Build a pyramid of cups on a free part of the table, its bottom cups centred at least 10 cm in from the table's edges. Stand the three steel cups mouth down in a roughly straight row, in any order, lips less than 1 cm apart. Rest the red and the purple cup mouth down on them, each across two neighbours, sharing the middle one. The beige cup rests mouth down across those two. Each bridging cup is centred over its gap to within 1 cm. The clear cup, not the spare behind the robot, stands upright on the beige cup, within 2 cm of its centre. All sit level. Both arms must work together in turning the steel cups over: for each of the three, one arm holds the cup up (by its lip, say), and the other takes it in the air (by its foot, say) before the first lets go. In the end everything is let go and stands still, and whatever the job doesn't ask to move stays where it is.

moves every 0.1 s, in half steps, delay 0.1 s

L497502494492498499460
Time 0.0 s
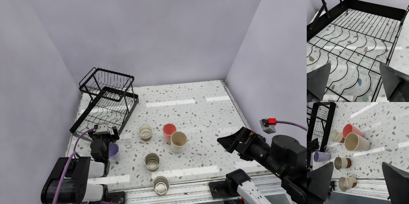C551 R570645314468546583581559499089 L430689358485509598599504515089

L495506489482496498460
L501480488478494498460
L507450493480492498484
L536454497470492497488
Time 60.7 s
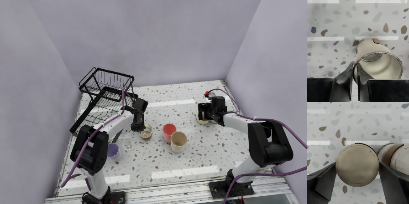C551 R577703385492569572599500511075 L476702359498594535600499509007

R504512482490500497500 L490500479491500505494
R504498474490500499500 L490484477489500505494
R503482470492500499500 L488468475489500505494
R500448460496500504500 L494432473488500499494
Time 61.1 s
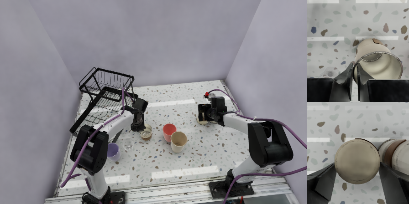C551 R577705382493573568599500511075 L475702358498594534600500509007

R494414453501500508500 L504396478491500493494
R488402461505500516500 L520372496499500484494
R483410470504498522500 L533360511508498475494
R478432478500496526500 L535368513511498471494
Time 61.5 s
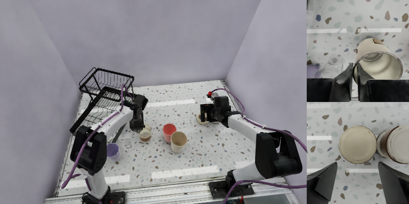C551 R577694377490572569599505509075 L476692356499596528600499508007

R470432481497496536500 L547380512510496459494
R462416480500496546500 L561388514511496449494
R455396482503496555500 L571396517512496439494
R453386482505496559500 L576394521514496435494
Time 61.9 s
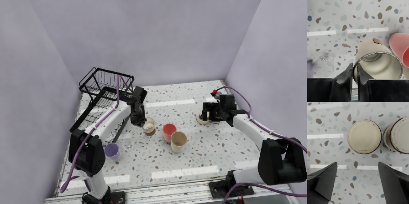C551 R575690374481573566598519508075 L482682357512595529599486507007

R449386481503494560500 L581390532519496429494
R448390477501494560500 L589384542525496426494
R446392475500492562500 L592378549529496424494
R446390471502492562500 L592374549531498423494
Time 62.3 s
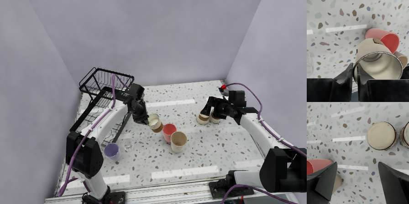C551 R570677372462565566589546505075 L492674358537588531591459509007

R448382475506492563500 L589376542527498424494
R449374481510492561500 L585382534523500424494
R450372479510492561500 L584382530521500424494
R452374478508492561500 L582380528521502424494
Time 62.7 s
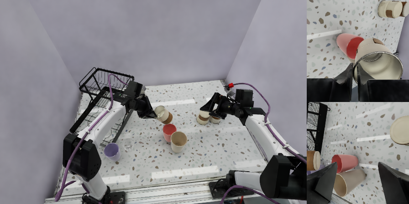C551 R566667369448555566575566503075 L501667362556575536578438508007

R452374474508492561500 L580372525523502424494
R454374472508492561500 L580364525525502422494
R455378470508492561500 L580360521525502422494
R455384466506490561500 L579356519527504422494
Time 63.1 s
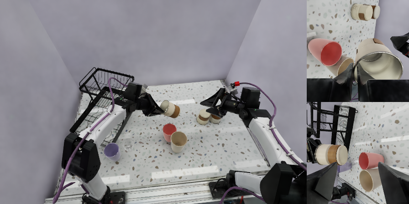C551 R561653367436539567554584503075 L510661365572557539558419510007

R457394464502490562500 L579352515527504420494
R469422471502492546500 L562366506528506436494
R471420471504492545500 L560366503526506436494
R472428471505494539500 L550380503523506444494
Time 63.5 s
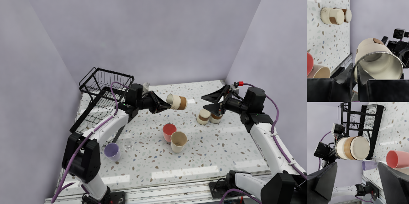C551 R557641364428522567530595502075 L519653368583534544535406508007

R474436472503494536500 L546392504521504448494
R476442474503494532500 L540412502518506455494
R478450476504494526500 L534428503515504463494
R480462478504494520500 L526442502513504469494
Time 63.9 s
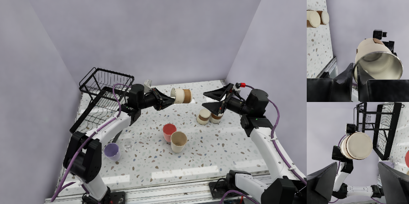C551 R555635363427510568514599499075 L524644369588516545517401504007

R478468476505494516500 L524446498513506473494
R478470474505492514500 L522446496513506473494
R478470474505492514500 L525448494512506475494
R480474476505492512500 L523452494512506477494
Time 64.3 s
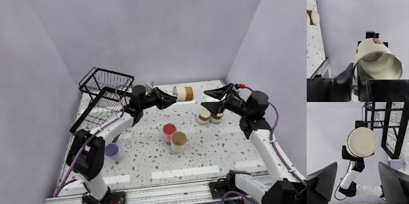C551 R554631361426505567505600498075 L527642370589509545508400504007

R484480478507494507500 L517454493512506481494
R486484481508494503500 L511456495514504483494
R488486483508494501500 L506458497513504487494
R487490485508494501500 L505462494513504487494
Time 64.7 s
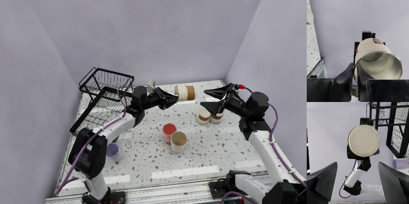C551 R553630360425502567500600497075 L529641369590505544504400504007

R487490485508494499500 L505464494513504489494
R487492485508494499500 L505464494513504489494
R489494485506496499500 L505468494511504491494
R495496489506498499500 L504474496509504493494
